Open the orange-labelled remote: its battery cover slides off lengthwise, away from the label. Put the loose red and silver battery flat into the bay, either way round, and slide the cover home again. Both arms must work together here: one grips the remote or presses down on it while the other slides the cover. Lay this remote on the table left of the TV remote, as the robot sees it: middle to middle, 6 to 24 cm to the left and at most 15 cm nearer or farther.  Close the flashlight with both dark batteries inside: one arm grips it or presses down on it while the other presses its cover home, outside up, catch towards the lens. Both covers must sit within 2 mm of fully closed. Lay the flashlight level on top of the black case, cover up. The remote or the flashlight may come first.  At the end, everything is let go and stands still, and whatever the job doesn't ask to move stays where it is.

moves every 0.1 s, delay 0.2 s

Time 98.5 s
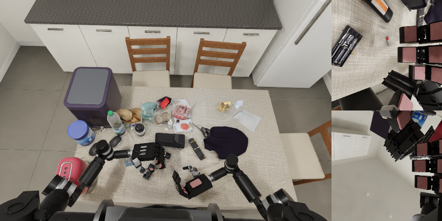C562 R524798303420540544442432455059e629769249 L487799307552492415418466453024e379768268

R486503501 L505499506492498499500
R488502501 L505499506493498500500
R489502501 L505498507494498500500
R488502502 L505498506493498499500
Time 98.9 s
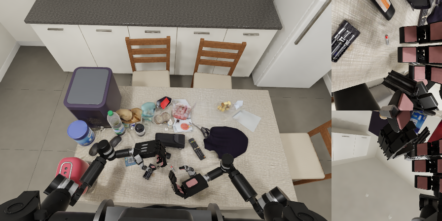C562 R518800304420540544442432455059e623769251 L490799310556481419420460454024e382768268

R488502502 L506498507493498499500
R489502502500501501500 L505499506494498500500
R490502502 L504498505494498500500
R494501501 L502499503497499500500
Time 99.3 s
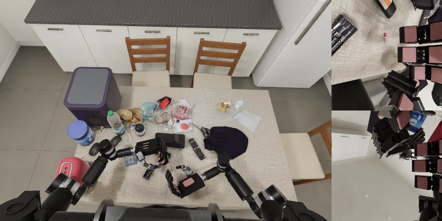C562 R513801305420540544442432455059e620769253 L492798313558473423422456456024e384767269

R495500501 L502500503497499500500
R494501502 L503499504495498499500
R493501502 L504499504496498499500
R494501501 L503499503496499500500
